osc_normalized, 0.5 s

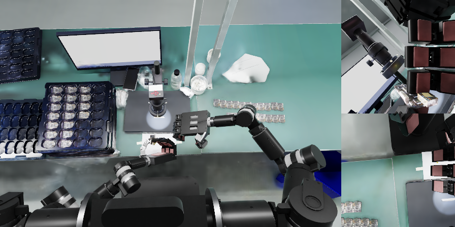R 369 -189 226, -71 39 -58, 70 35 -62, 77, tips -31 89 164, -9 169 193, -15 193 170, -13 213 141. L 421 -4 132, 64 21 -74, -37 93 -6, 0, tips -14 -101 156, -23 -89 112, -30 -107 89, -29 -126 65. Camera 60 -48 1466, 34 -2 -94, -4 -100 1

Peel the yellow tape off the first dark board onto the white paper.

[0.007, 0.055, -0.004, 0.008, 0.032, 0.085, -0.22, 0.008, 0.005, -0.006, -0.029, -0.032, -0.028, -0.030, -0.034, -0.027, -0.028, -0.034, -0.025, 0.024, -0.026, -0.121, 0.000, 0.000, 0.000, 1.00, 0.000, 0.000, 0.000, 0.000, 0.000, 0.000, 0.000, 0.000, 0.000, 0.000, 0.000, 0.000]
